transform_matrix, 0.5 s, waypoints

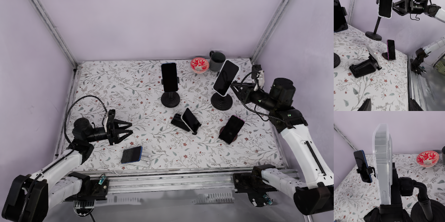R 338 -274 316, 75 58 -33, 43 -80 -43, 25. L 212 174 202, 17 -98 -6, -90 -19 40, 47. Camera -107 32 971, 46 -3 -89, -4 -100 1
right matrix: 0.508 0.427 0.748 0.338 -0.182 -0.796 0.578 -0.274 0.842 -0.429 -0.327 0.316; gripper: 0.025
left matrix: 0.410 -0.895 0.174 0.212 0.014 -0.185 -0.983 0.174 0.912 0.405 -0.064 0.202; gripper: 0.047

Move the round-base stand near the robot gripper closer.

right matrix: 0.378 0.680 0.629 0.316 -0.085 -0.650 0.755 -0.212 0.922 -0.339 -0.188 0.394; gripper: 0.000
left matrix: 0.394 -0.904 0.166 0.202 0.026 -0.170 -0.985 0.174 0.919 0.393 -0.044 0.204
